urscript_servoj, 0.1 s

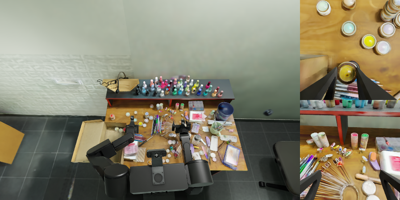R joints 4 5 -1 -104 -5 0 32, 447 -225 124, 93 1 -37, 1 -100 -1, 99. L joints 36 -32 -69 101 48 57 -57, 444 159 73, 48 -2 -88, -7 -100 -2, 32. Camera -109 28 1403, 52 -2 -85, -6 -100 -2
servoj([0.0650, 0.0803, -0.0132, -1.8206, -0.0882, -0.0007, 0.5594]) # right
rq_move(2) # right
servoj([0.6341, -0.5628, -1.2035, 1.7624, 0.8413, 0.9939, -0.9995]) # left
rq_move(173) # left

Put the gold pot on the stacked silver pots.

servoj([0.6226, -0.5449, -1.1971, 1.7466, 0.8525, 0.9824, -0.9822]) # left
rq_move(205) # left
